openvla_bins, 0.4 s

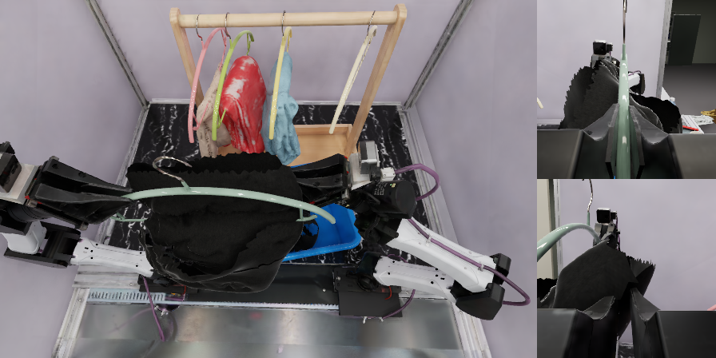R 20 -5 506, -79 -31 -53, 4 -89 45, 10. L -220 25 444, 89 -19 -41, -5 86 -51, 11. Camera 972, -1 -50 -87

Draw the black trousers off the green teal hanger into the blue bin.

131 121 128 124 129 131 0 128 131 131 128 129 130 0
